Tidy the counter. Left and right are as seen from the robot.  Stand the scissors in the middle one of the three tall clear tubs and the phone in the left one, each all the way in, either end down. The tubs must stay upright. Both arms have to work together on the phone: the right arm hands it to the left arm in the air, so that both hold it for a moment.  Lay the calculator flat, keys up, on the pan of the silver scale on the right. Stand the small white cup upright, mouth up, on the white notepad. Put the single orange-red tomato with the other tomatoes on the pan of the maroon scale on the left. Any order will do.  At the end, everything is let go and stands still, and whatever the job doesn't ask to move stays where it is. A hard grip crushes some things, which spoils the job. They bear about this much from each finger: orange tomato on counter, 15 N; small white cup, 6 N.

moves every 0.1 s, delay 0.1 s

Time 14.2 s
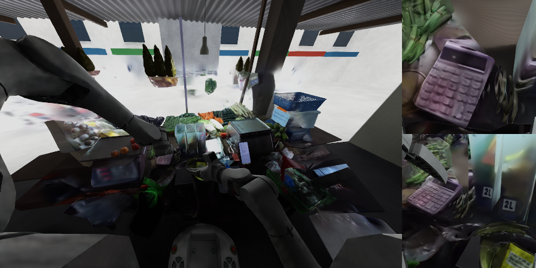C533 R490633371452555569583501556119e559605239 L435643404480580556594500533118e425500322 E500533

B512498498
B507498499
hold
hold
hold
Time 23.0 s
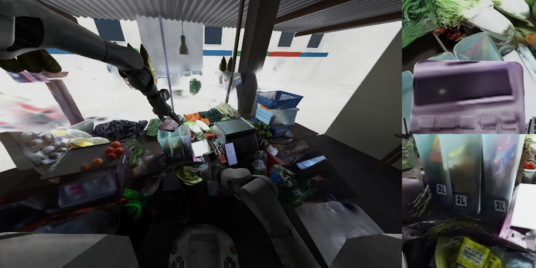C533 R491633364454555570584501555119e558604231 L451589417515586548596500471114e423477305 E500533

B510481483
B510481483
B510480483
B510480483
B510480483
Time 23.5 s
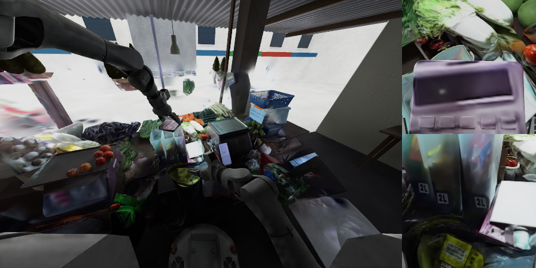C534 R495634365454555570584501554119e562605232 L455590418515586548596500471114e427478306 E500533

B511480483
B511480483
B511481483
B510481483
B510481483
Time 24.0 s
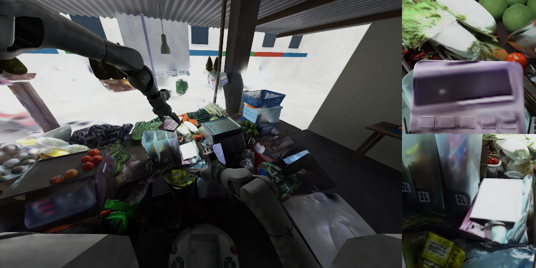C533 R497629367453555570584501555119e564600233 L456586420515586549596500471114e429473307 E500533

B510481483
B510481483
B510480483
B510480483
B511480483
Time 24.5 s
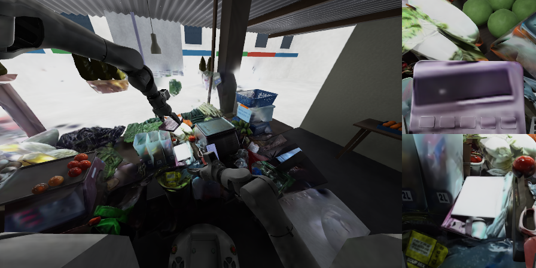C534 R495634365453555570584501555119e563605232 L455590418515586549596500471114e427478306 E500533

B511480483
B511481483
B511481483
B510481484
B510481483
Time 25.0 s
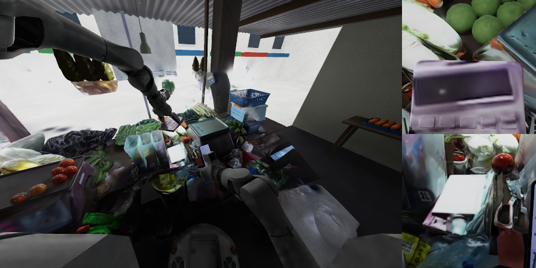C534 R494635364454555570584501554119e560607230 L454592417515586548595500470114e426480305 E500533

B510481483
B510480483
B510480483
B510480483
B510480483
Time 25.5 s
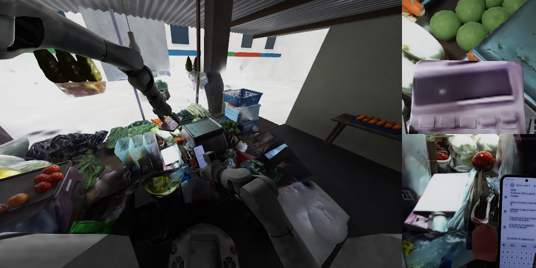C534 R495632367453555570584501555119e562603234 L455589420515586549596500471114e427476307 E500533

B510481483
B509481483
B509481483
B509480483
B509480483
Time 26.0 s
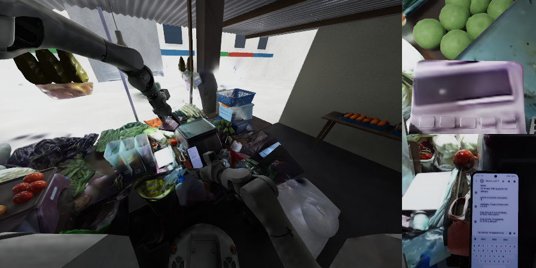C534 R495632369453555570584501555119e562604236 L454589422515586549596500471114e427477309 E500533

B507484488
B504488493
B502493497
hold
hold
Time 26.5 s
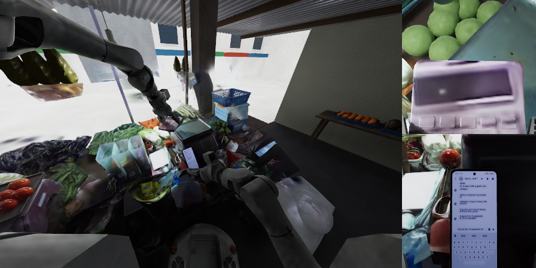C533 R493633367453555569583501555119e561604235 L452590420515586549596500472114e426477307 E500533

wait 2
R498501503500500500494 L505502503500502500500
R496502506499500500494 L510505506501503500500
R495501509499500499489 L512507507500504500500
R494501509499500499492 L512506508500504500500
R495501510 L511506507500503500500
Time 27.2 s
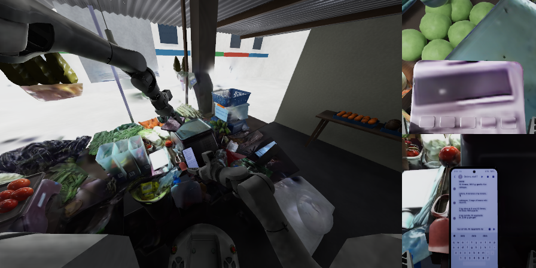C533 R491635369453556568583502555104e559604238 L456591423517586548594500467114e428479309 E500533

R495501510499500499500 L512507506500503500500
R495500510 L512507507501504500500
R496499509 L510505507501503500500
R496500508500500499500 L510504508501503500500
R495501509499500499500 L511505509501504500500
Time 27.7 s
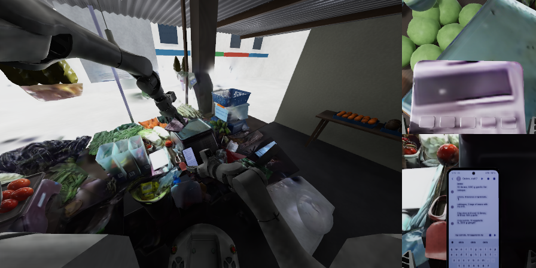C533 R489636372454558567583502556104e557604243 L461594425520586548592500462114e432482313 E500533

R496501510 L512506509500504500500
R496500510499500499500 L513506509500503500500
R495501509 L513506507500503500500
R494500510499500499500 L512507506500504500500
R494501510 L511507507500504500500
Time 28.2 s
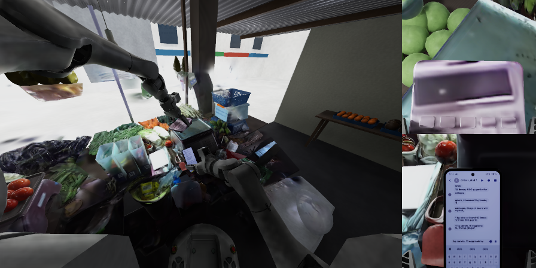C533 R487638376455560566583502556104e554604248 L467597430523585547590500456114e438487316 E500533

R496499509 L510506506
R496500508500500499500 L510506506501503500500
R495500509499500499500 L511506506500504500500
R496500510 L512506508501504500500
R495500511499500499500 L512507508501503501500
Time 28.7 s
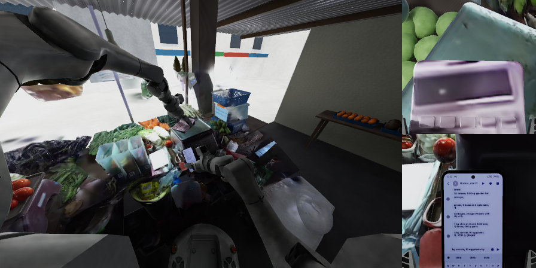C533 R485639380455562565583502555104e552603253 L472599433526585546587500451114e443491319 E500533

R495500510 L513506508500503500500
R494500510499500499500 L514505508500504500500
R494501509 L512508507500504500500
R495500508 L509508505
R495502509 L504510502
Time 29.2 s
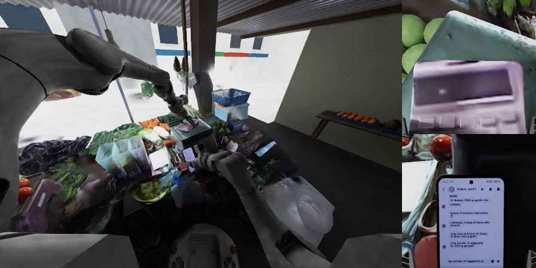C533 R483641384456564563583502555104e549602258 L478602437529585545584500446114e449497322 E500533

R494505511 L501513500
R494504509 L500510501
R494504509 L500510501
R493505510 L499511502
R494504509 L499510502
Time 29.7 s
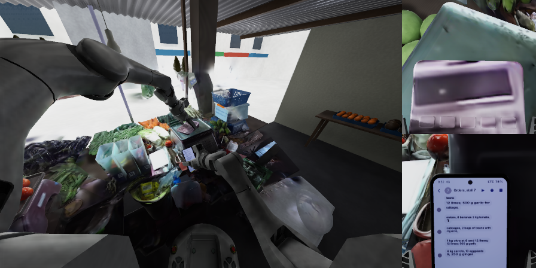C533 R481645388456564563583502555104e548601260 L478607436529585545584500446114e450500323 E500533

R496500506500500499494 L499506501500501500514
R497498503500500499494 L500501502501501500506
R498497502501500500488 L500500502501500500505
R497497501501500500488
R496498500500499500488
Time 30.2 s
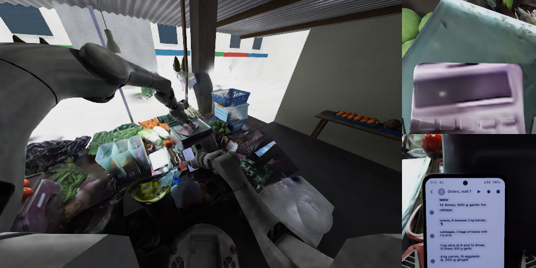C533 R481645389458564564584501554088e547601261 L478609437529585545583501445117e450502323 E500533

R495498499500499501488
R495498499500499501488
R493498498500499501488
R493499497500499501488
R493499497500499501494
